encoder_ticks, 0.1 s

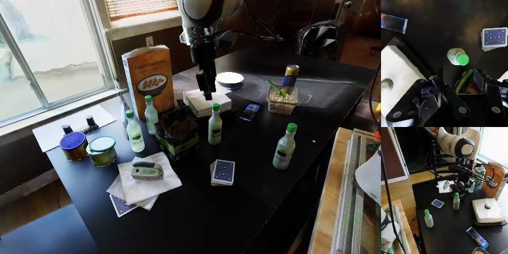R joints -2 17 0 -123 -4 128 -16, 513 -29 198, -21 -4 -98, -30 95 2, 55. Camera 202 507 517, 48 -64 -59, -81 -58 -4
2029,2239,2043,651,2006,3503,1864,55

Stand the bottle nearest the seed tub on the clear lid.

2043,2235,2039,657,1998,3463,1920,56
